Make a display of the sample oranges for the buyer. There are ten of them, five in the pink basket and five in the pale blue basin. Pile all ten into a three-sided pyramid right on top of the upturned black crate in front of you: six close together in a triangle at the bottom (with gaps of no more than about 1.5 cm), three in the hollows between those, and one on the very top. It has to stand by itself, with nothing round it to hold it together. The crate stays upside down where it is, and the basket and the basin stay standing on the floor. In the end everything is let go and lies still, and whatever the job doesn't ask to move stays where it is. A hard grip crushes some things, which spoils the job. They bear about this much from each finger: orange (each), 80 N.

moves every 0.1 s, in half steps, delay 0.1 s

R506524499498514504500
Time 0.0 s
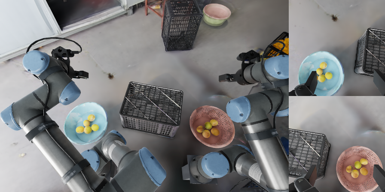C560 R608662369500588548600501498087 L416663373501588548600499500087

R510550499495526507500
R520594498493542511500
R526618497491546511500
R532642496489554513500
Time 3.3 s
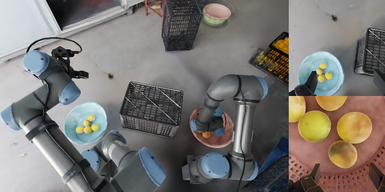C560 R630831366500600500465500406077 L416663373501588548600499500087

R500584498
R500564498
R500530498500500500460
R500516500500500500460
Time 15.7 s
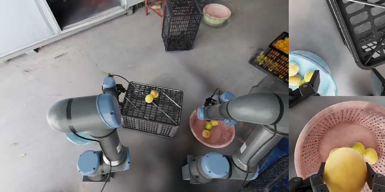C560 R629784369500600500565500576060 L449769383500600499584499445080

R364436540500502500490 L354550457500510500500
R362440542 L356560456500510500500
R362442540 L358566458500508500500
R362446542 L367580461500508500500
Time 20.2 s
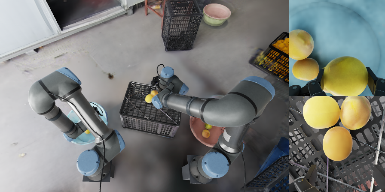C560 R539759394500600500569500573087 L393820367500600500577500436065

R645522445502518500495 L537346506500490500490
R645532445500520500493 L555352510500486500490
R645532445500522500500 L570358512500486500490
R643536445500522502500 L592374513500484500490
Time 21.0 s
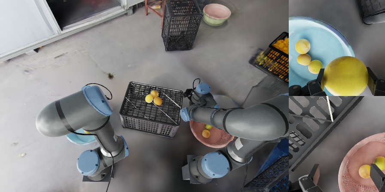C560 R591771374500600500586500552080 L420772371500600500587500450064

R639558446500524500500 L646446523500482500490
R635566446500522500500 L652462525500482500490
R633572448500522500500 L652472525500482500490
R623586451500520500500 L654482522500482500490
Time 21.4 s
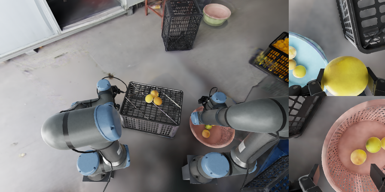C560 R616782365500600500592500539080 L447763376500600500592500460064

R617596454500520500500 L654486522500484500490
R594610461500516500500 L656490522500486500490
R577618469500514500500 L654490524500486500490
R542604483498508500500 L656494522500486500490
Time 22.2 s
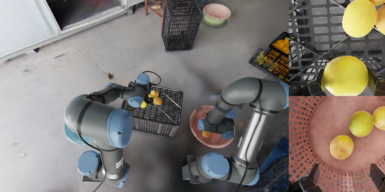C560 R641813356500600499597500525080 L503760385500600500598500478064

L582518511
L539514504
L516506502
hold
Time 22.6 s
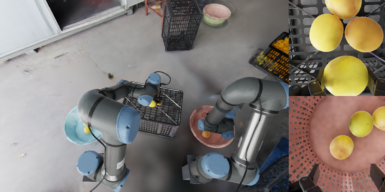C560 R641813356500600499597500525080 L516762386500600500598500479064

hold
R500528500 L500516498
R500556500 L500534496
R500604500 L500550496
R498626498 L500550498
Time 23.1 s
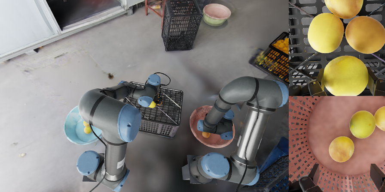C560 R641819356500600500597500525080 L516766386500600500598500479064

R498632498 L500544500
R498616496 L500538500
R500586498 L500528500
R500564498 L500520500
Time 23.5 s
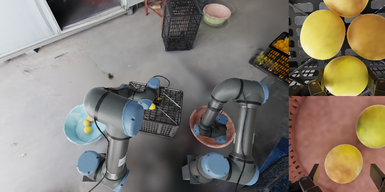C560 R641841356500600500597500525080 L516773386500600500598500479064

R500530500500500500460 L500510500500500500523
R500514498500500500460 L500506500500500500523
R500502498500500500460 L500502500500500500523
R500502498500500500460 L500502498498500500518
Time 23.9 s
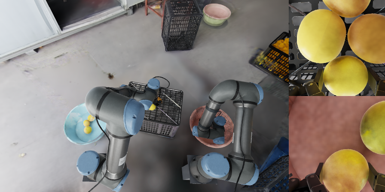C560 R641847356500600500597500525067 L516775387500600500598500479069

R500502498500500500460 L500500498498500500505
R500502498500500500460
R500502498500500500460
hold
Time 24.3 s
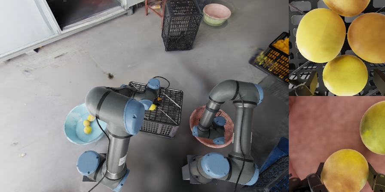C560 R641847356500600500597500525064 L516775386500600499598500479087

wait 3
R500476498 L500476500
R500450498 L500452500
R498402502 L484416500
R499376506 L469400496
R489352509502494500490 L418426487502498500500
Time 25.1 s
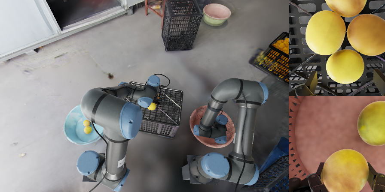C560 R640836355500600499597500525064 L515766386500600499598500479087

R481348510502490500490 L380466476
R463346514502486500490 L350504471500496500500
R453350515502484500490 L352510473500496500500
R432358522502482500490 L352520475500494500492
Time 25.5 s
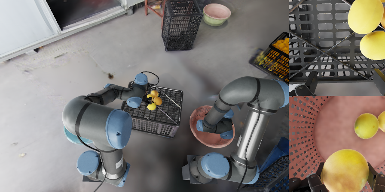C560 R636809356500600499595500531064 L494760382500600499598500480087

R420364523502480500490 L354522475502494500492
R401380528502480500490 L354528475502494500493
R393388529502480500490 L354528473500494500500
R377406531500478500490 L354530473500492500500
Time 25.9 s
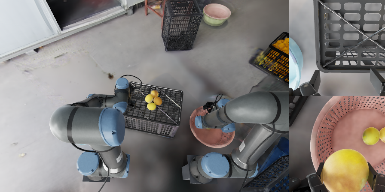C560 R621786359500600500591500542064 L467764378500600500599500484079

R371414533500478500490 L356530473500492500500
R361430536502476500490 L356532475502492500500
R359436537502478502490 L356532475500494500500
R355448535502478502490 L356536475500494500500
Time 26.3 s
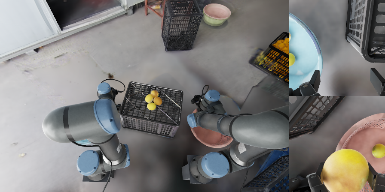C560 R598771365501600499584500555064 L440770373500600500599500489079

R351452536500478502490 L356540473500494500500
R349458536502480500490 L358546472500492500500
R347460536502480500490 L360548472500492500500
R349466536502482500490 L364558474500494500500
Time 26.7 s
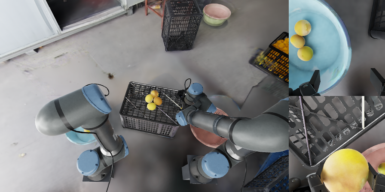C560 R571763371500600500576500566064 L414777368500600500600500493079

R347470536500482502490 L366564473500494500500
R353480533500486502490 L374580476
R357490531500488500490 L381588480500494500500
R394510522500494500490 L405604483
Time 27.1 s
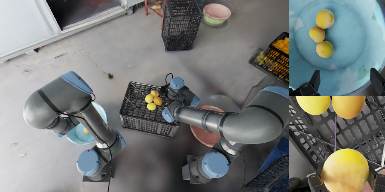C560 R544759377500600500568500573064 L390790364500600500600500497079

R425526517 L424610485500496500500
R469524508 L459598491
R482508504 L477580495
R496496502 L496542498
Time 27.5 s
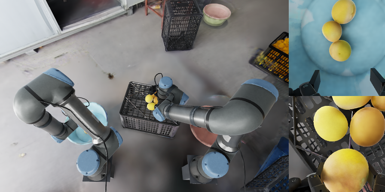C560 R532762380501600500567500574064 L377808361500600500600500499079

R496496502 L498518500
R496496502
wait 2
R500516500 L500526500
R502532498 L500554500
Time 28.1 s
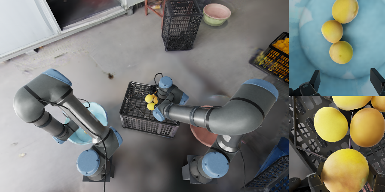C560 R532762380500600500567500574064 L377812361501600500600499499079

R504550496 L500600500
R502552498 L500624500
R500546500 L500630500
R500540500 L500616498
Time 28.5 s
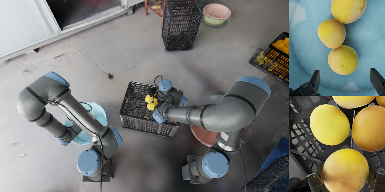C560 R532770380500600500567500574064 L377830361500600500600500499079

R500528500 L500584498
R500522500 L502562498
R500512500500500500523 L502530500500500500460
R500508500500500500523 L500514500500500500460
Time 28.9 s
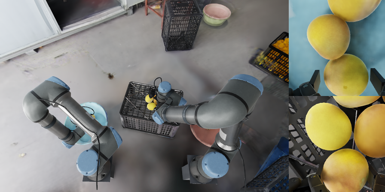C560 R532774380500600500567500574064 L377844361500600500600500499079

R502504498500500500523 L500500500500500500460
R502504498500500498517 L500500500500500500460
L500500500500500500460
L500500500500500500460
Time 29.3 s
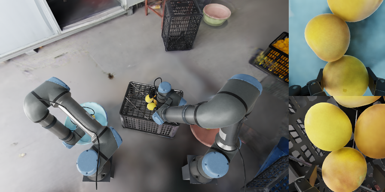C560 R532775380500600500567500574087 L377845361500600500600500499064

L500500500500500500460
hold
R500474500 L500476500
R500450500 L500450500
R518414500 L502404500
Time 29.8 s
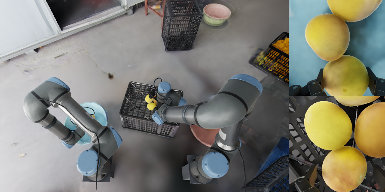C560 R532773380501600500567500574087 L377843361500600500600500499064

R538402500500504502500 L502380500
R590430498500516502500 L510356503500508502490
R626474495500528500500 L519352506500514502490
R656514492500540500495 L537350510500524500490
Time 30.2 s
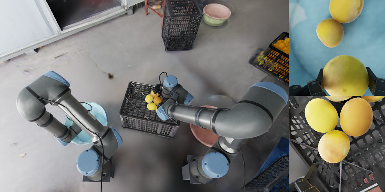C560 R542760380500600500571500570087 L378822361500600500600500496064

R654522494500544500495 L550354512500528500490
R654530494500550500493 L571364518500534500490
R652532494500552500500 L583370521500536502490
R650536493502558500500 L600386525500538500490
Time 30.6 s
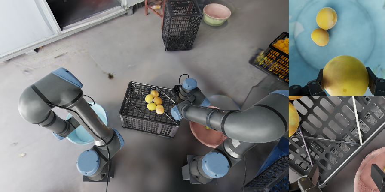C560 R570764378500600500588500548081 L388796364500600500598500478064

R652538492500560500500 L610396525500540500490
R650544493500562500500 L622414528500542500490
R650546493500560500500 L630422529500544500490
R648552491500560500500 L637434532500544500490
